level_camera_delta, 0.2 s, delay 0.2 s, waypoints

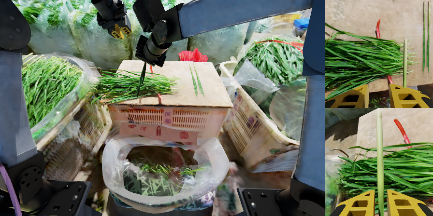R -61 219 504, -32 60 73, 88 48 -1, 8. L -139 146 549, 31 85 42, 94 -33 -2, 17. Camera 404, 0 69 72, 100 0 0

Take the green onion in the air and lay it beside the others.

R560490530503499504499 L445480470502505499501
